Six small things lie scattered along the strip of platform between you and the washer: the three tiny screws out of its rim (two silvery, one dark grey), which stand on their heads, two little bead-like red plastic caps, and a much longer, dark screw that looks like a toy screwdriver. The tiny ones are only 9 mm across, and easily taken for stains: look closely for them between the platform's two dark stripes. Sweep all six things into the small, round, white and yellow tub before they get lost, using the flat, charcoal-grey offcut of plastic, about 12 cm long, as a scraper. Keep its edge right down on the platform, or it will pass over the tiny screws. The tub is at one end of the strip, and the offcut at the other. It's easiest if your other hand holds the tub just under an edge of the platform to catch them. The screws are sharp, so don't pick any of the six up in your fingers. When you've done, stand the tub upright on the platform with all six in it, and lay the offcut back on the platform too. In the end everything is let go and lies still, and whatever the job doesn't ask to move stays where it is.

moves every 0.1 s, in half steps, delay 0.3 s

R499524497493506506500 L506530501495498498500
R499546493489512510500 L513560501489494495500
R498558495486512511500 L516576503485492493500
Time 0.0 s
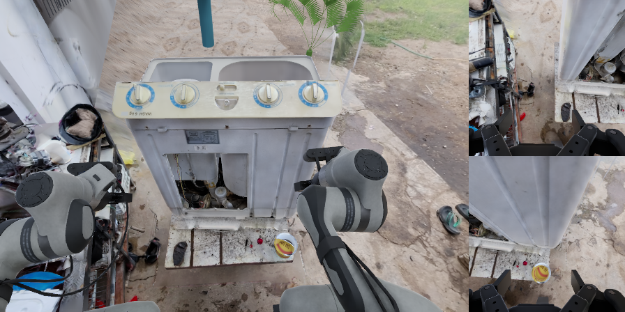C548 R555675369495589546599500511088e555627220 L390672357495588548600502507088e420626210

R498532499492508507500 L511542505493496497500
R496532498492508507500 L510538502494496495500
R498542495491512511500 L513554499490494493500
R499558493485514513500 L516576503485494493500
R500534500492508507500 L511544509493496497500
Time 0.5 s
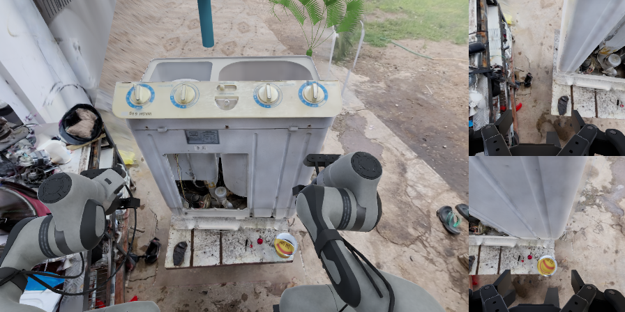C548 R554685368492592538600508502088e554624223 L392685357496592540599499511088e420621214

R498530499492508507500 L511540505494496495500
R496540494491512511500 L514554498490494493500
R499558493485512513500 L517574501485494493500
R500534500492508507500 L512544508493496497500
R498532499492508507500 L511540505495496498500
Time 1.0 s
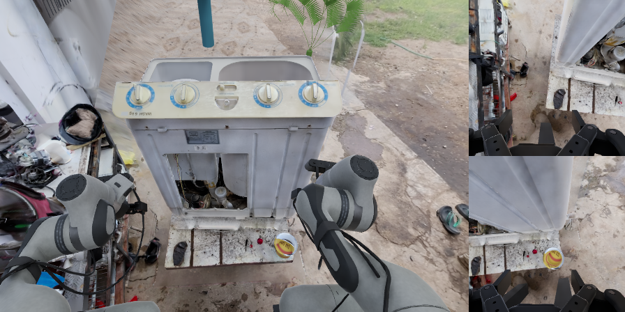C548 R554696366487595530598517490088e554620227 L395700356500595531599495516088e419616221

R496540494491512511500 L512552497493496497500
R497560492485512513500 L518576499489496495500
R499536502492508507500 L513546506495496496500
R497534501492508507495 L511540505496496498500
R495542496491512511495 L512552497495496498500
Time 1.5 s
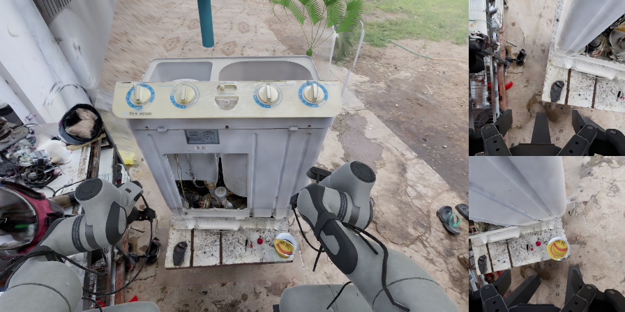C548 R553710363479596520594525477088e555614236 L399717356503598521597493521088e416608233

R497562492485512513500 L517576497493496497500
R497538501492508507500 L511548505
R496534500492508507500 L510540502497498501500
R495542496491512511500 L513552495496498500500
R497562492487512514500 L517576497496498500500
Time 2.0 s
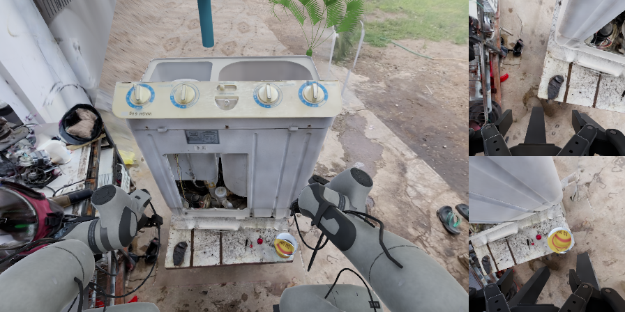C548 R553721362474596513590529467083e556608246 L402730356504599516597492525088e414603247

R499540502492508507500 L512550503
R497534501492508507490 L511542500500498500500
R495542498491512511490 L513550495497498501500
R497564492487512514493 L519574493
R499542502492506507500 L513550501
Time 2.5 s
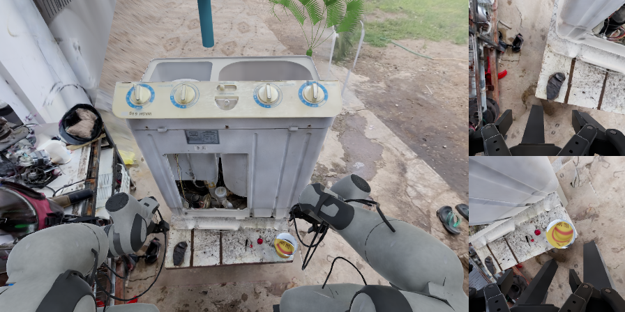C548 R552732361466594507583533455081e559603260 L405744355504599513596493527088e412600264

R498536504492508507493 L509542500500500500494
R495542498489512510493 L511550496499500502494
R498566490485512513493 L516574494
R501542503492508507500 L513552499
R498536504494508508493 L511542500499500502500
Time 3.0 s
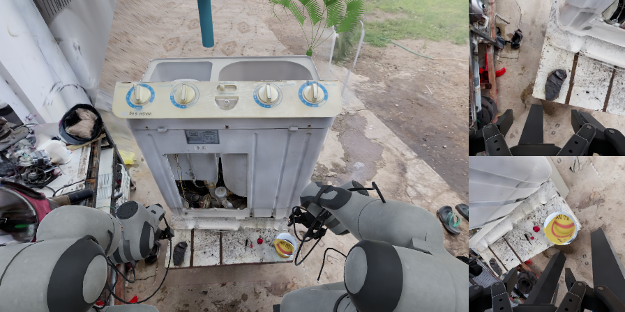C548 R551743359459591502575535444070e560601274 L408757353503599512596494527084e411601279

R495542496491512511493 L512550497
R499564493485512513495 L516574494498498504500
R501544503490508507500 L509552500
R496536505494508508493 L510542502
R494542495492512512493 L511548496499500502500
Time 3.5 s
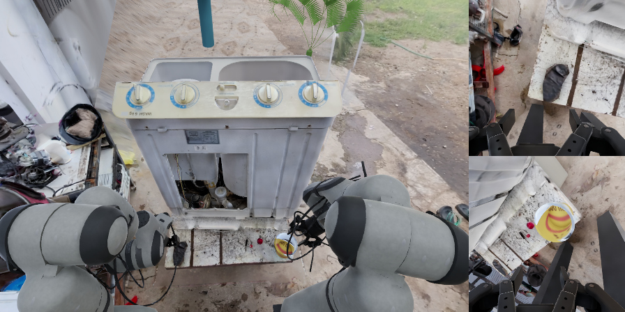C548 R551757356450587497565535433059e558602296 L411772351501599510596496527082e412607301

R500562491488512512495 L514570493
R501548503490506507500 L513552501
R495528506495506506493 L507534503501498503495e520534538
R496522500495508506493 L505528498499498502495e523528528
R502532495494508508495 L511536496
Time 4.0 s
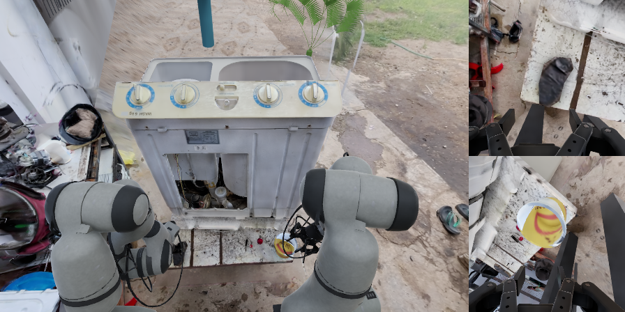C548 R550771355442581492556533424052e553611320 L415788350499600510596498527082e414620321

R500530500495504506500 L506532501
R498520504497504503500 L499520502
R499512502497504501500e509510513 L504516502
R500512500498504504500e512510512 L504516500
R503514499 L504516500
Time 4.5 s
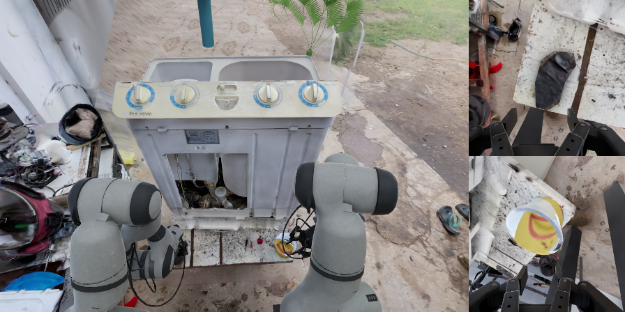C548 R549777354438578492550532419045e552617330 L416795350498600509596499528076e417628329

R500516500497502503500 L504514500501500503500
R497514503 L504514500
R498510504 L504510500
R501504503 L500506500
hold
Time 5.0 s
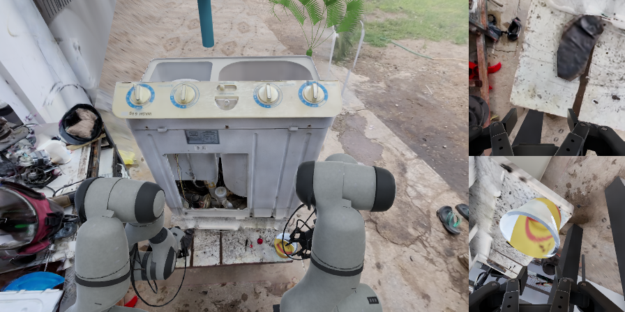C548 R549780354436576491547531417045e554619333 L417799349497600509596500528076e418631332

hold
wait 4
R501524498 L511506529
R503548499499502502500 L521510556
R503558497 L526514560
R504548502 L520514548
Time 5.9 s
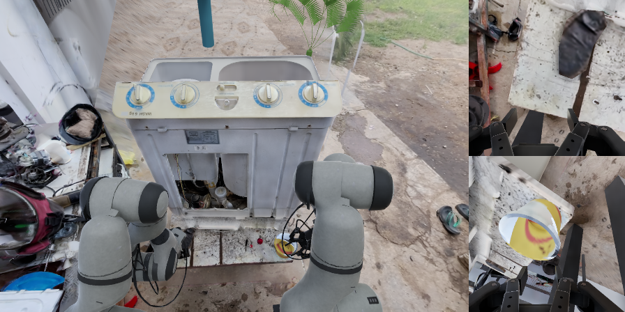C548 R549781354436576492547531417045e554622336 L417799351497599510596500528076e421633333

R502534505 L515512540
R501530503 L514512537
R503530499 L513508530
R502524501 L510506522
R502512501 L505504513
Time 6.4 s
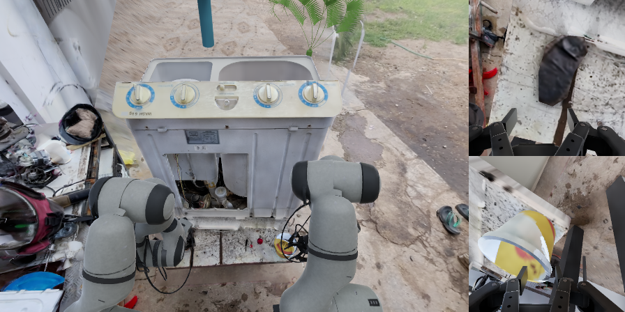C548 R550793354435575492546531417045e555631344 L423803364497599510596500528076e424635334

R502504501 L502510505
L502514501
L503516503
L503514503
L503512503
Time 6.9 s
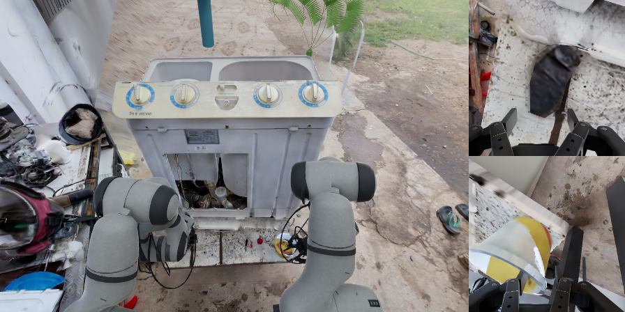C548 R550796354435575492546531417045e555635347 L424805367497600509596500528076e426637335

L503512503
R501500498501500498460 L503508503500500500460
R501500498500500500460 L504502502500500500460
R498498499500500500460 L504498502500500500460
R499500502500500500469 L503498499500500500460
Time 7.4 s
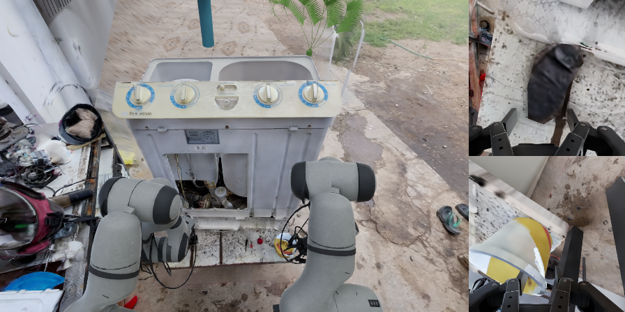C548 R550796354435576492546531417043e555635347 L424808368497600509596500528075e426640337

R500500500500500500478 L503498499498500499460
R500500500500500500487 L503498499498500499460
R500500500500500500487 L503498499500500500460
R500500500500500500487 L502500501500500500460
hold
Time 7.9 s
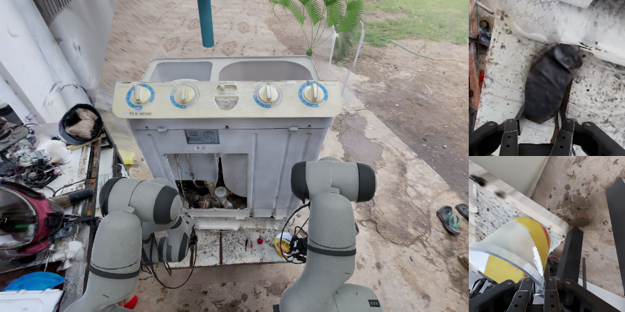C548 R550796354435576492546531417013e555634347 L424808368497600509596500528051e426641337

hold
hold
hold
hold
hold
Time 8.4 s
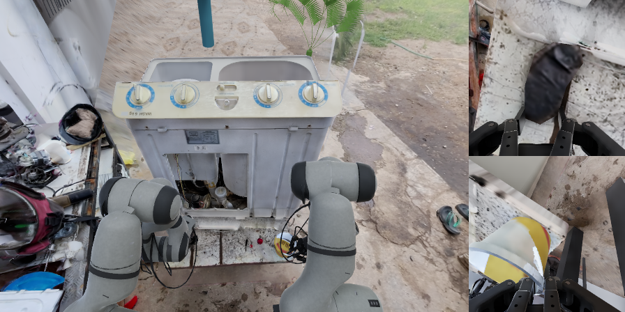C548 R550796354435576492546531417013e555633346 L424808368497600509596500528050e426640337

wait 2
R487464485492506499490 L504476477500510500490
R471426472485514495490 L507454455500520500490
R451430462482514496490 L508458449501524498490
R440466464480512495490 L507484459501524498490
R443502461477510496490 L506508472501522498490
R442500467479512497490 L507506470502522501490
R442486469481514498490 L509500467502524501490
R444484468481512498490 L509498467500524500490
